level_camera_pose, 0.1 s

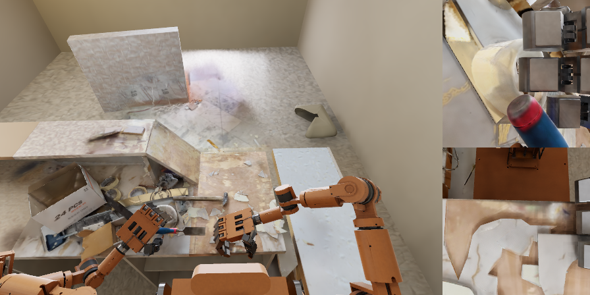R 83 1068 333, 50 81 -30, 52 -55 -65, 81, tips -130 -42 141, -185 -135 129, -161 -162 120, -133 -185 107. L -300 1025 412, -4 98 20, -14 -20 97, 13, tips -136 64 125, -132 103 116, -85 106 114, -60 128 102. Camera 1129, -1 74 67, 100 2 0
R521767333550581470552445435081t500500500i500500500m500500500r500500500 L425756353496598520486480597013t500500500i500500500m500500500r500500500

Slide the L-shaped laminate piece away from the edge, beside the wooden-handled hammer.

R521767337551581472551445434080t499500500r500500499 L425756353496598520486480597012m500500501
